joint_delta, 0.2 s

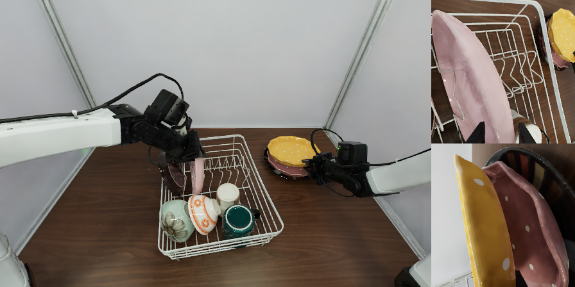R joints 5 99 36 32 -13 82, 425 -329 66, 81 29 -51, -48 -19 -86, 17. L joints -44 103 87 -34 5 -45, 344 55 182, 41 -50 -76, -12 -86 50, 30. Camera -87 5 582, 77 0 -63, 0 -100 0

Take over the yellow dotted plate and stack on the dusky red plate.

R500505497492493495483 L499504503501501500499
